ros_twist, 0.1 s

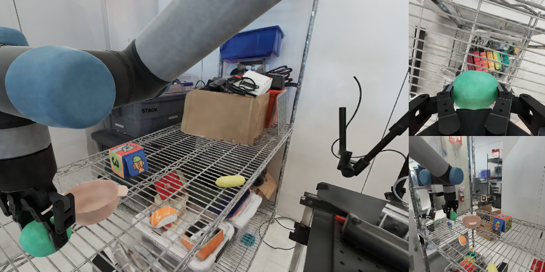R 700 263 76, 0 0 -100, 95 30 0, 52. Camera 350 332 358, 51 -78 -36, -83 -56 4

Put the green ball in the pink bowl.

twist: {linear: {x: -0.001, y: -0.001, z: -0.056}, angular: {x: 0.00, y: 0.00, z: 0.00}}
gripper: {position: 0.012}
